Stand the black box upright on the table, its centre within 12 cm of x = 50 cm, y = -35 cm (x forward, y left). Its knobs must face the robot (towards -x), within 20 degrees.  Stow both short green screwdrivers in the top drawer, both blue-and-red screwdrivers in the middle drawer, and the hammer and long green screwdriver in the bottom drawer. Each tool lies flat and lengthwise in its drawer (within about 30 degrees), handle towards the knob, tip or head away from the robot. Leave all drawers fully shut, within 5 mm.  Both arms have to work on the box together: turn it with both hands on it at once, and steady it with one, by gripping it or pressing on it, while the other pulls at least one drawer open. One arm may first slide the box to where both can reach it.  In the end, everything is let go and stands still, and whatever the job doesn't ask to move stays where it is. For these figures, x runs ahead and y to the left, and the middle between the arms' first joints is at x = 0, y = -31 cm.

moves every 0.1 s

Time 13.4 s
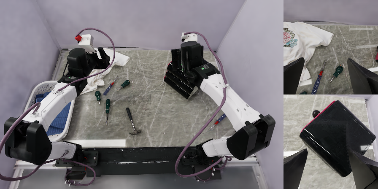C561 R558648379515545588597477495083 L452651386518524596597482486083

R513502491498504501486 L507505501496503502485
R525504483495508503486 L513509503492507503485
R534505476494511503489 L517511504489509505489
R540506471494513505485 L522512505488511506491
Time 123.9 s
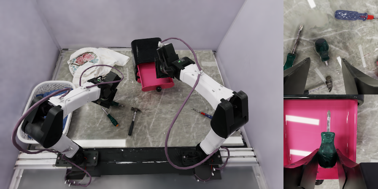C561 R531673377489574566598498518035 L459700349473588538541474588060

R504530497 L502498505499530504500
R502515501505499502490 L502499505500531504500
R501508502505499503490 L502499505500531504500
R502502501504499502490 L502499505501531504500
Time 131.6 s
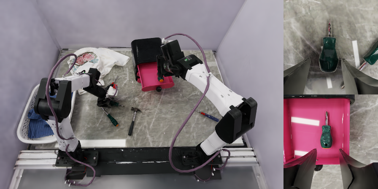C561 R533662373488572569598499518046 L463714354570571493486503401060

L502506494
L502505494
L502503496
L502502498
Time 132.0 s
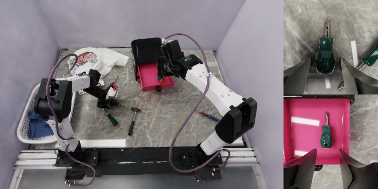C561 R533662373488572569598499518046 L463715352570571492487502401060

L502500499
hold
hold
hold
hold
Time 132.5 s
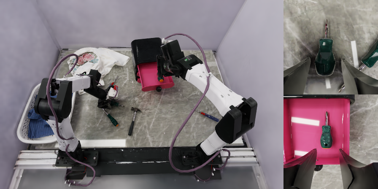C561 R533662373488572569598499518046 L464716352570571492487502401060

L500500500500500501460
L500500500500500501460
L500500500500500501460
L499500501500500500466
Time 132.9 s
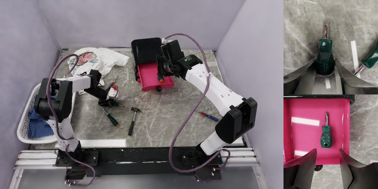C561 R533662373488572569598499518046 L464716352570571492486502401035

L498500501500500500466
L499500501501500500466
L499500502
L499500502
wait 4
L499496500
L498493500500499501490
L498484500
L498475501
L499461502
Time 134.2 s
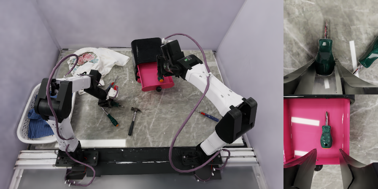C561 R533662373488572569598499518046 L464715351570571491486500401035

L499447505
L499447506
L503451503501492501490
L506458499497484501490
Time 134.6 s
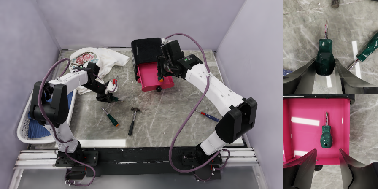C561 R533662373488572569598499518046 L464702354570571494489503401035

L512460500495477501490
L518461503496474501490
L522464506496472500490
L522468508496470500490
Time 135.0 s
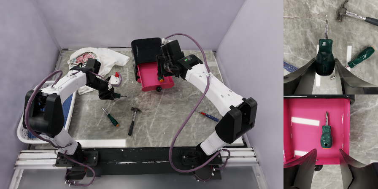C561 R533662373488572569598499518046 L469692353570571506510498401035

L522469511496468500490
L522469513497468499490
L523468515498467499490
L524467517499467498490
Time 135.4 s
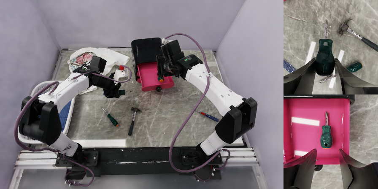C561 R533662373488572569598499518046 L475686354566573518535492407035

L524465519500466498490
L525462522502466497490
L527457525505466496490
L528453528507466495490
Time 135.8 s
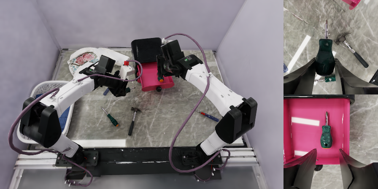C561 R533662373488572569598499518046 L481683354558576528556488418035

L528452528507465495490
L528453528507465495490
L528456529506465495490
L527464528504465495490
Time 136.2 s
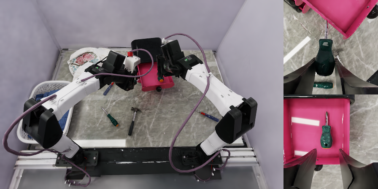C561 R533662373488572569598499518046 L491672359549574546577488438035

L526472526503465496490
L524475524502464496490
R507500487501498500486 L522476523503466496490
R513499474502496500486 L521475523504468496490
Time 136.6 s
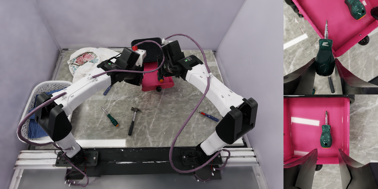C561 R534663372488572568598499518038 L500668363537574556590485460035

R516498467503494500489 L515478521505472496490
R518494466504492501485 L515481521505473496490
R518496469505491502486 L516483521505473497490
R517503472503491500489 L516483520505475497490
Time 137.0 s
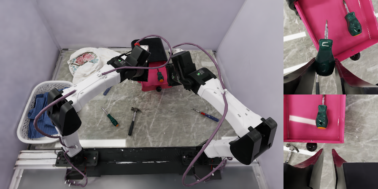C561 R540661359483569570597500524019 L506666367526574562597484480035

R520514484502491500488 L517486521506475497490
R519520497503491499489 L513490519505475497490
R517525504502491499493 L511491519506476497490
R510520506502492499500 L507490516506480498490
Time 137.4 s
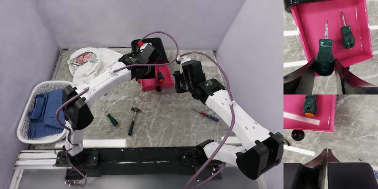C561 R548667355480568570596499527005 L512667370516574565598482497035

R501513509503492500495 L503491513506483498490
R497509511504493501495 L501489512507485498490
R497510512503493501500 L502488513508487498490
R498511511502494500500 L503488512508488499490
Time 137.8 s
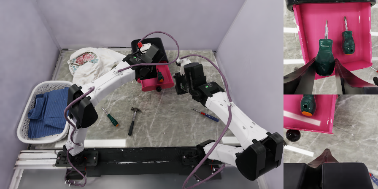C561 R548671357476567571595500532000 L512669371509575566598482507035

R498510510502495500500 L504489512507490499490
R497511510501495500500 L504489511507490499490
R498513509501496500500 L503489510507491499490
R499514510500496499500 L502489510508491499490
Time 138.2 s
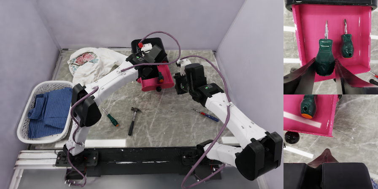C561 R548672358474564572594500534000 L513670372506575566598481512035

R499513508500497499500 L502488510508492499490
R499511507499497499500 L501486509508493499490
R499509506499497499500 L501486509507494499490
R499508505499498499500 L501485509507495499490
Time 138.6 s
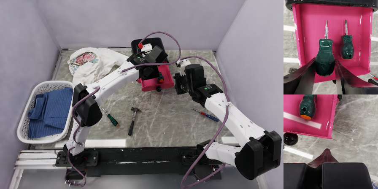C561 R548673359473563572594500535000 L514670373505575566597481514035

R499509504498498499500 L501485508508495499490
R499509504498498499500 L501485508508495500490
R499509503498498499500 L500487507507496500490
R500505502 L501488507506497499490
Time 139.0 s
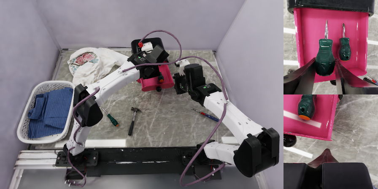C561 R548675360473565571593500536000 L514668374503572570597480516035

L499494505504498500490
L499497504
L500498502
hold
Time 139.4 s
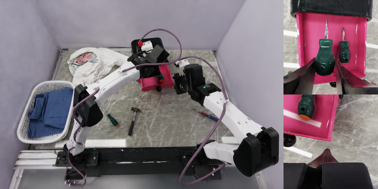C561 R548675360472565571593500537000 L514667375501570572597480517035

hold
hold
hold
hold
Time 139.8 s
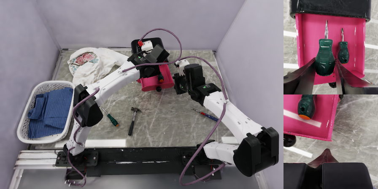C561 R548675360472565571593500537000 L514667375502569572596480517035

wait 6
L503504497
L507507494499499500490
L507520495
L506533496
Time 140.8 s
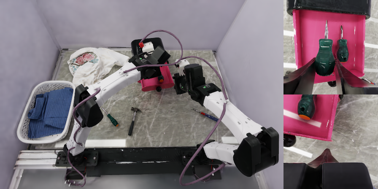C561 R548675360472565571593500537000 L515668374502570572596480517035

L502541499
L500532502
L504511506504499495490
L505500507505499494490
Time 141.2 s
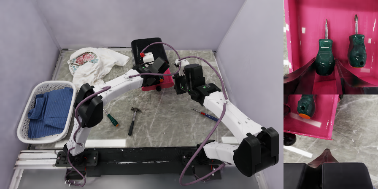C561 R548675360472565571593500537000 L515683373499572570597484518035

L504497504503499495490
L502498502501499497490
L500499501
hold
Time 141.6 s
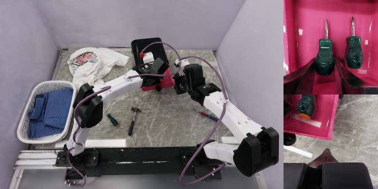C561 R548675360472565571593500537000 L516683373501570571597481517035

hold
L499498500
L499497500500500498514
L499496500500500498512
L499495500500500499511
L498495498
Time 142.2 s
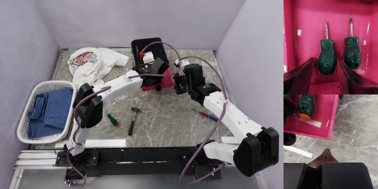C561 R548675360472565571593500537000 L516682374502570572596480517046

R494497495505500502500 L498482496
R489494490510499504500 L498469495
R485496486514499505500 L499455491
R482498486515499506500 L501447489
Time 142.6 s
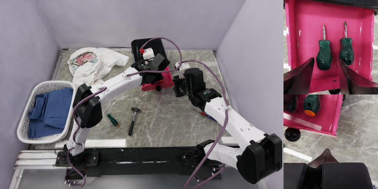C561 R546675356469559575592499539000 L517674374503569573596478518046

R482499491515500506500 L499452485
R484502497514501506500 L483469481497504505500
R486504500513501507500 L467488479497507508500
R488503502513502507500 L457502479496508510500
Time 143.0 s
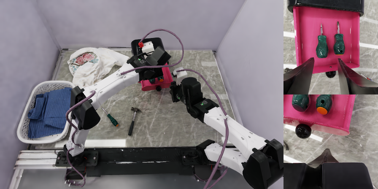C561 R542677353466549580592498540000 L514665369504570572597480515046

R490500511510502505500 L453502487498511508500
R491496520508502504500 L457495500502512504500
R492495525505501503500 L458499507503513503500
R492498529503501502500 L461507510503514503500
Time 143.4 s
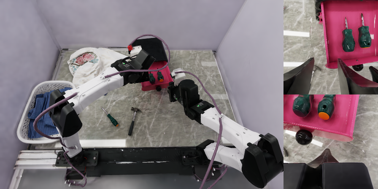C561 R540680357466546582592498539000 L498667366505571570599486508046

R491493533503500502500 L465511510504515503500
R490487535505500503500 L469513510504516503500
R489487536505499503500 L469513512504516502500
R489489535504498502500 L470511515505517502500
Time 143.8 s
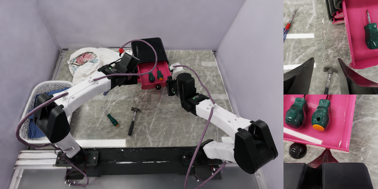C561 R538680366468546583593499537000 L486674367509572569599490498046

R489489535504498502500 L471512515505517502500
R489489535504498502500 L471514515506517502500
R489490535505498502500 L473515515506518502500
R489490535505498502500 L474514515506517502500
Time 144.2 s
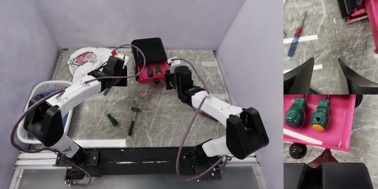C561 R537679374468546583593500537000 L476681370513571569599493489046

R488490536505497502500 L474515516507517502500
R489490536505497502500 L475515517507518502500
R489490535504497501500 L475516516507518502500
R489490535504498501500 L476517517507518502500
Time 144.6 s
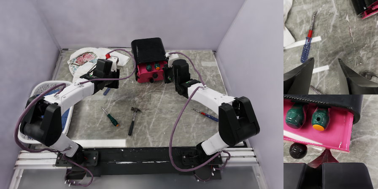C561 R535679383467545583593500537000 L465689373518571568597496478046

R489490536504498501500 L476519517508518502500
R490492533504498501500 L478521516507518502500
R490495536503498501500 L480528515507518502500
R490496538502498501500 L482534516506519502500
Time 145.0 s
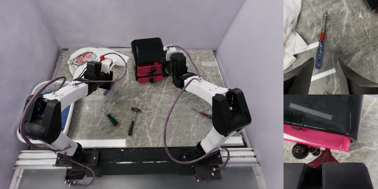C561 R532678394467543584593500537000 L454696376524568569594500467046

R491496532502498500500 L489530512505516502500
R493497521 L497519509504513501500
R495499509 L503505508504510500500
R496498505 L506499507504508499500
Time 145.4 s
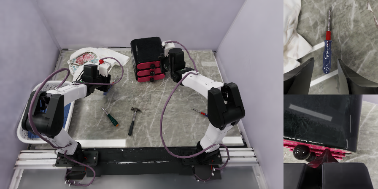C561 R531677400467543584593500537000 L451702378529567568591502459046

R496498504 L504501505502506499500
R496498503 L503502504501505499500
R496498502 L502503503501504499500
R496498503 L502503503501503499500
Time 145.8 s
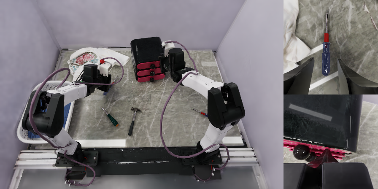C561 R531677400467543584593499537000 L452702379532566568590502456046

R496498504 L502502502
R499499489
R502499474
R502499473
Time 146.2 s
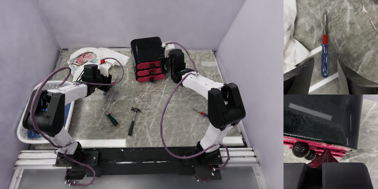C561 R532680397467545583593499537000 L453702379533565568589502454046

R503494463
R503484462504499502500
R503487465503499502500
R489497470503500502514
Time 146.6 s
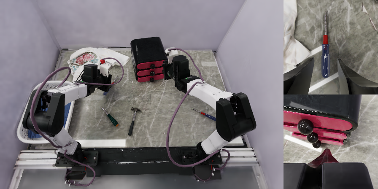C561 R535677388466543583592499538000 L453702379533565568589502455046

R477508478504502502514
R472525482502504501527
R476531485502505501515
R484528494502507502511
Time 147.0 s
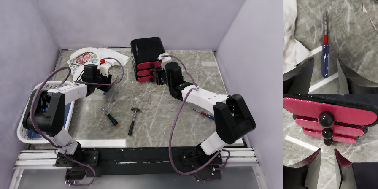C561 R526681382465541584592498539027 L453702379533565568589502455046

R491525498502507502500
R494520501502506502527
R494516502502505502527
R494515501502504502519
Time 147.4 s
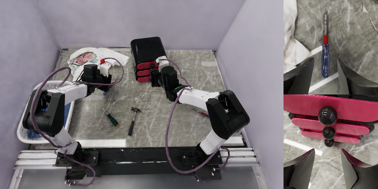C561 R524686383468540586594498535054 L453702379533565568589502455046

R494516500501504501500
R495516499500503501500
R495516498500503501500
R495515498
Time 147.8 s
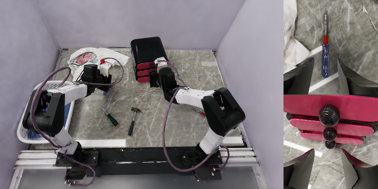C561 R523689384470539587594498534055 L453702379533565568589502455046

R496514498
R496511497
R498509496
R498507496
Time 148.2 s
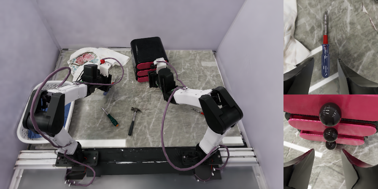C561 R522690385470538587594498533055 L453702379533565568589502455046

R498507495
R498508495
R499508495
R501508496
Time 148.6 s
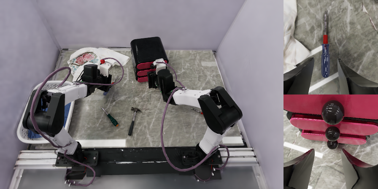C561 R522691384470538588595499532055 L453702379533565568589502455046

R502505498
hold
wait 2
L499511500
L498519501
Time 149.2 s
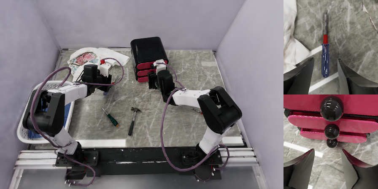C561 R522692384471539588595499532055 L453703379533566568589502455046

L497525502
L497523504
L498511506
L500505508504500500500
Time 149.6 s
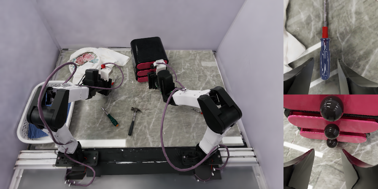C561 R522692384471539588595499532055 L452711377532568566589501455046

L501503508504500500500
L501506507503500500500
L501509504
L501506504
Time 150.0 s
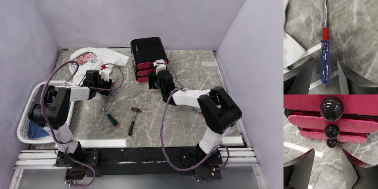C561 R522692384471539588595499532055 L452714378532567567589501455046

L501505504
L501505505
L501505504
L501504504
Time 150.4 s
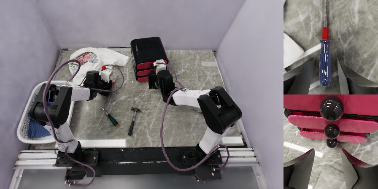C561 R522692384471539588595499532055 L452716378532567567589501455046

L501500504
L501498505
L501498504
L501498504
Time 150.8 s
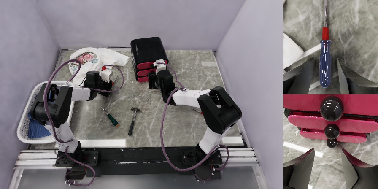C561 R522692384471539588595499532055 L452716379532567567590502455046

L501499503
L500499502
hold
hold
